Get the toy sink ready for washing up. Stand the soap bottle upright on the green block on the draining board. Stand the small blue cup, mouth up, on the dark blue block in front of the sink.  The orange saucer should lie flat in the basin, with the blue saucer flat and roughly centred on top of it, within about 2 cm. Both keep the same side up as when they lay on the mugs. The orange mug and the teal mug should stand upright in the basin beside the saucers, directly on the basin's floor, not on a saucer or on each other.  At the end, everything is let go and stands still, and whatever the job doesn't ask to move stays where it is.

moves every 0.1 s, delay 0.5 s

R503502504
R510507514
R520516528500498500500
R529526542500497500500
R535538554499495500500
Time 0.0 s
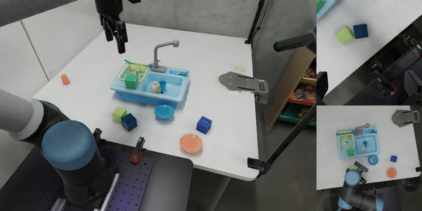C545 R465586406499600501555502416085

R539550562499495500500
R539562566499495500500
R537573565499495500500
R533581562499495500500
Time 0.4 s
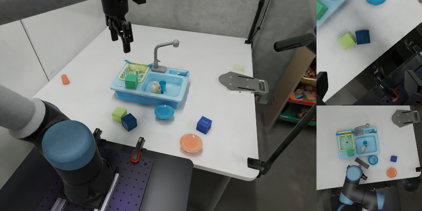C545 R471591415499600502556502417085

R527586556499495500500
R521586548500495500500
R514583539499495500500
R509573529499496500500
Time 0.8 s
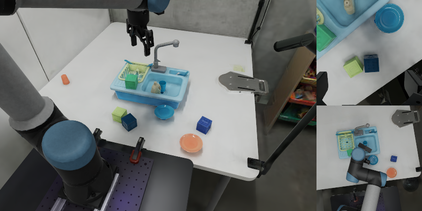C545 R486612438499600501561501421085

R504557520499497500500
R502536511
R500517504
R499505501
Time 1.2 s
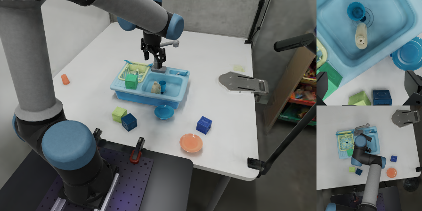C545 R495643457499600501566501425085

R498502500
R498502499
R498502499
R499502498
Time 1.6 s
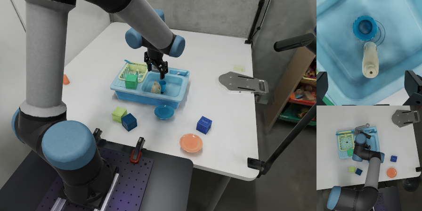C545 R496658462500600500568500426085

R499502499
R499502499
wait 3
R501505496500500500465
R501511494500500500465
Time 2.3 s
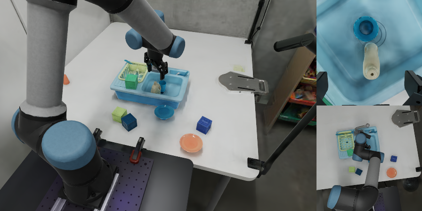C545 R496658462500600500568500427085

R501511494500500500466
R501512497500500500480
R501513498500501500494
R501517499
R501517499
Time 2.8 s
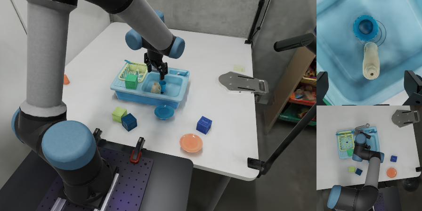C545 R496660461500600500568500427070

R501517499
R501517499
R501517499
R501516500
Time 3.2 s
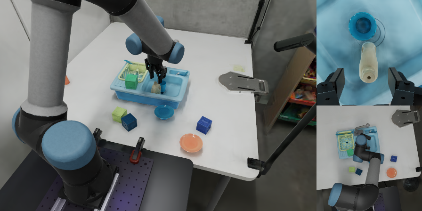C545 R496665461500600500568500426050

R501513499
R501511499
R501507499
R501505500
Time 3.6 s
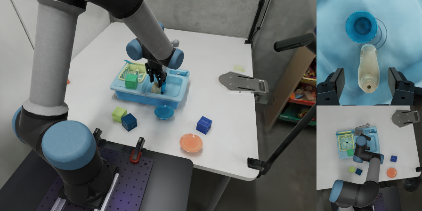C545 R496671461500600500568500426050

R501502500500500500460
R501502500500500500460
R501500500500500500460
R501500500500500500466
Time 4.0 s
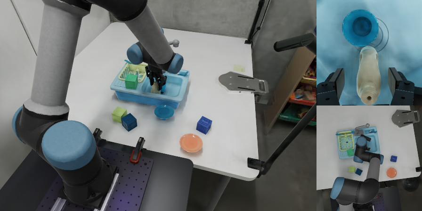C545 R496675461500600500568500426050

R501500500500500500476
R501500500500500500476
R501500500500500500476
R502500500
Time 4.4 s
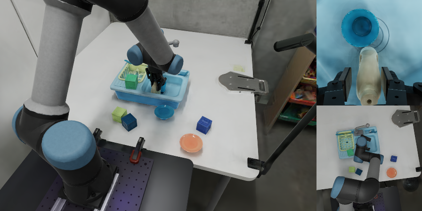C545 R496675461499600500568500426024

R501500500
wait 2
R501494500
R501488500
R501471500
R502459501
R502449502
R502450502
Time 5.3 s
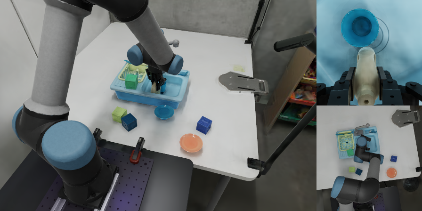C545 R496675460499600500568500426023

R491455502
R480461503
R471464503
R470465502
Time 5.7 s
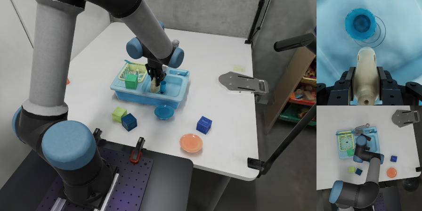C545 R496664460499600499568500426023

R481476502
R492488501
R500496501
R500496501
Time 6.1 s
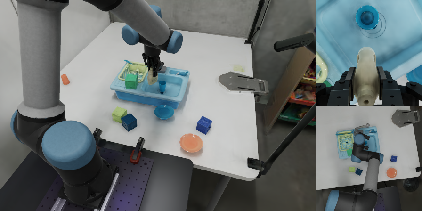C545 R490650460499600499568500426023

R500497501
R500497501
R500497501
R500498501
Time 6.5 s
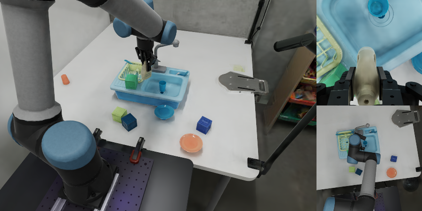C545 R485645460499600499568500426023

hold
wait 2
R479496502
R441489503
R426486501
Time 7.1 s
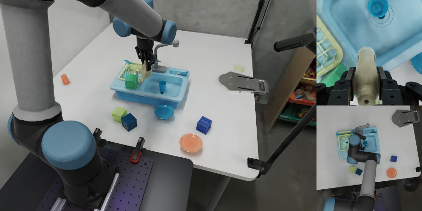C545 R485644461499600500568500426023

R451492498
R485499498
R499502498
R499502498
R499502498
R500502499
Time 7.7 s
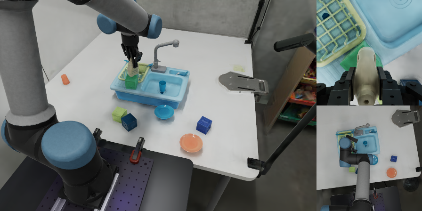C545 R465640462500600500568500426023

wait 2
R500506499
R499512500
R499514500
R499512500
R500508500
R500507500
R500504500
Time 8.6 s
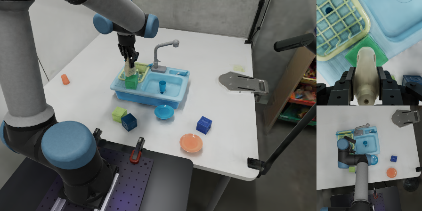C545 R465642461500600500568500426023

R500503500
R500501500500500500535
R500501500500500500535
R500501500500500500535
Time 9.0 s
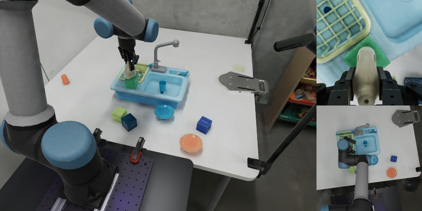C545 R465645461500600500568500426023

R500501500500500500527
R500501500500500500516
hold
hold
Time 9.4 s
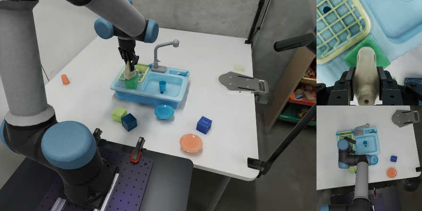C545 R465645461500600500568500426031

hold
hold
hold
hold
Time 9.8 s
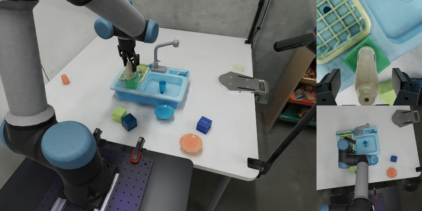C545 R465645461500600500568500426058

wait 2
R500494500
R500488500
R500465500
R500445501
R505446508
R509463514
R508483512
R504491506
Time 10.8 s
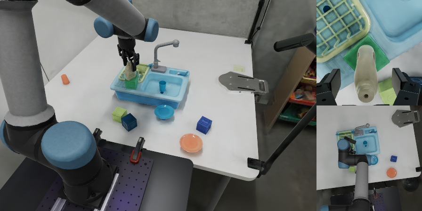C545 R465642461499600499568500426058

R502497501
R502497501
R501498500
hold
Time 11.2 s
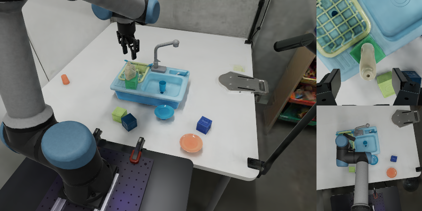C545 R467627464499600500568500426058

hold
hold
hold
R501500501
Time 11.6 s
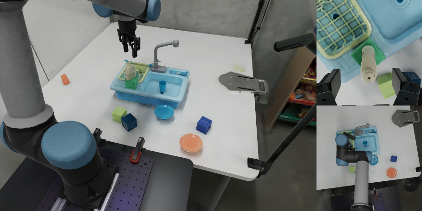C545 R467627464499600500568500426058

R503502502500504500500
R506505503500509500500
R510510504500514500500
R513513506500517500500
R515517507500521500500
R517519507500524500500
R520522507500527500500
R522523507500530500500
R523526508499532500500
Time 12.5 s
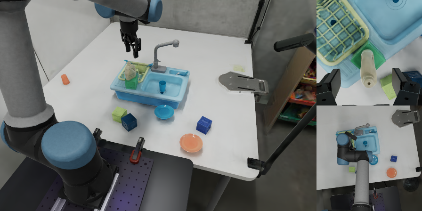C545 R470629465500600500556500417058

R524527507499533500500
R525528507500534500500
R526529505500535500500
R526529505500535500500
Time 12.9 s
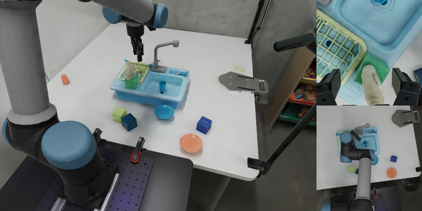C545 R477636468500600501526501403058

R525530503499535500500
R524529503500534500500
R523529502500533500500
R522528501500531500500
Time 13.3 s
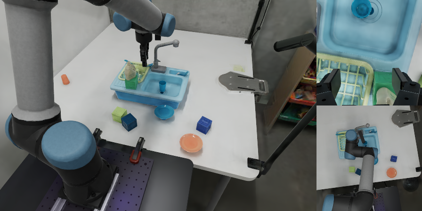C545 R486645470500600501483501401058

R520527500499529500500
R519525499500527500500
R517522499500524500500
R514519499500521500500
